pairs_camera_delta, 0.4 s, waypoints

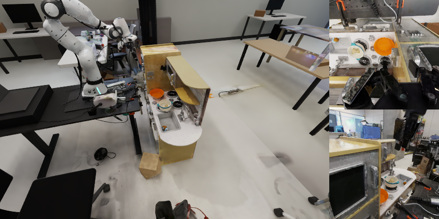R -269 -476 1361, 25 71 66, -26 -61 75, 51. Camera 999, 0 -74 -67

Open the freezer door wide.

position x=+5 y=+6 z=+111 rotation rx=+3.5 ry=+0.7 rz=-3.5 grip=+1
